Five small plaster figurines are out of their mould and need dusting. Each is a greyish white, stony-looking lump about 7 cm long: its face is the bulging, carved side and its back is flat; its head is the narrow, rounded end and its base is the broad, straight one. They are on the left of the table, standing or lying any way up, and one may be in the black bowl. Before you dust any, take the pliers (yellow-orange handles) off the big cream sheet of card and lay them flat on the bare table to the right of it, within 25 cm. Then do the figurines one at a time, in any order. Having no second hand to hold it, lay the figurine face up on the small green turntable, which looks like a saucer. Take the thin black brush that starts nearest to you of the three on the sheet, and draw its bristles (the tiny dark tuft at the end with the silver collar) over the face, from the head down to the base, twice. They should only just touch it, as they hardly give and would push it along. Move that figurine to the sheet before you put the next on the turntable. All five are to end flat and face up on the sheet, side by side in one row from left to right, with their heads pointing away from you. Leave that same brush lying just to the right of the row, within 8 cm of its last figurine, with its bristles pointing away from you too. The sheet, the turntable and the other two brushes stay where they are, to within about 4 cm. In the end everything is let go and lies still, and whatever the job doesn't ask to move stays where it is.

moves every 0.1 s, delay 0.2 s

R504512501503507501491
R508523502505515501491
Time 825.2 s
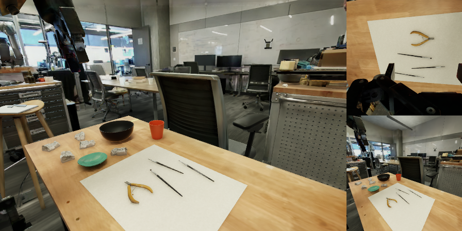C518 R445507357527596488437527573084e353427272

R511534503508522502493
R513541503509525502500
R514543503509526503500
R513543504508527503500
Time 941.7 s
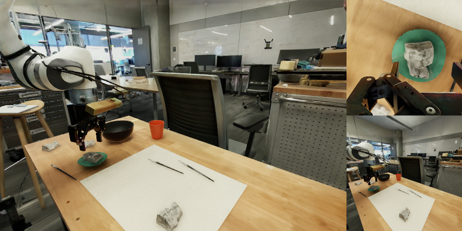C518 R421581397498600498463497407072e393434320

R504526505502501498500
R503519506502501498500
R503514507502501497500
R504510507502501497500
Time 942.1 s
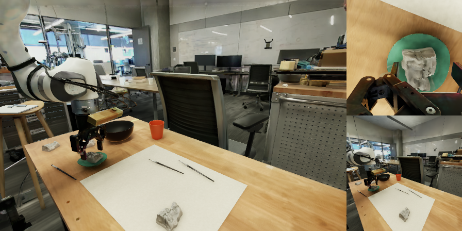C518 R421589396497600498463497407072e396437324

R503508507502501497500
R503506507502501497500
R503506506502501497500
R503505506502501497500
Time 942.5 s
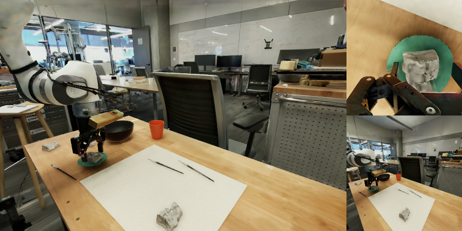C518 R422590397497600498463497407072e397438325

R502505506502501497500
R501505505502501498495
R500504503501501499495
R501502501501500499491
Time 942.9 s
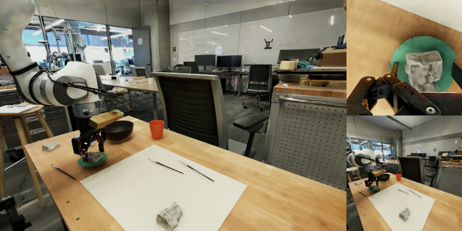C518 R422591398499600499463499407071e397439326

R501500500500500499494
R501499500500500500460
R500499500500500500460
R500499500500500500460
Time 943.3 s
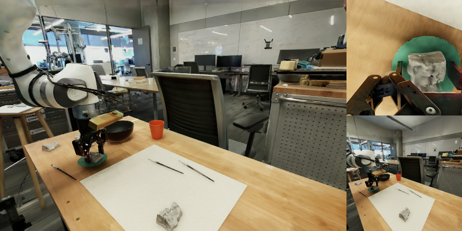C518 R422592398500600500463500407058e398439327

R500499499500500500460
R500499499500500500460
R500499499500500500460
hold
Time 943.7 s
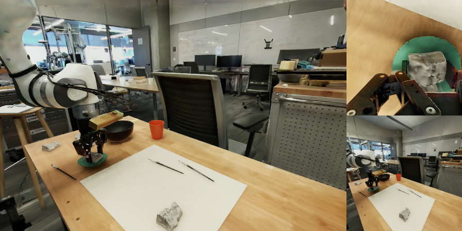C518 R422592398500600500463500407049e397439327

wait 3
R500490499
R500481499
R500473499
R498467497
R496473495
R495481493
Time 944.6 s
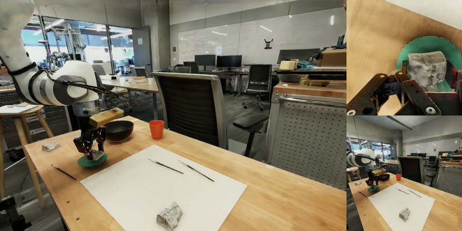C518 R424588400501600501462502407049e396438325

R495490491498499502490
R495495490498499503490
R495497490498499503490
R497497493
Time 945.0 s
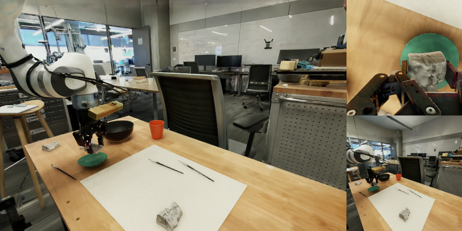C518 R423584400501600501462502408049e394436322

R498496495
R499497498
R499498499
hold
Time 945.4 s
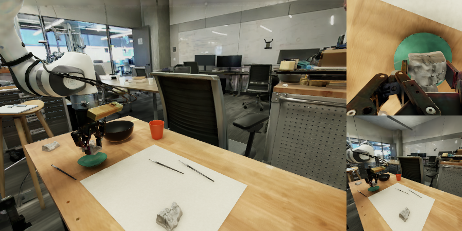C518 R422583398499600500463500407049e394435321

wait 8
R504501500500503500490e501501501
R515503495500511500490e504502501
R530505487499523500490e507502501
R548507477499537500490e511503500
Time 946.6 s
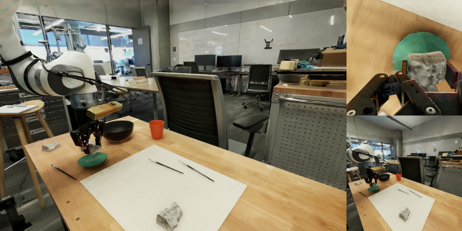C518 R423583398499600500461500408049e394435321

R562510467498549501490e514504500
R572512457498559501490e517505499
R578513449498566500490e520506499
R580513442498570500490e521507499
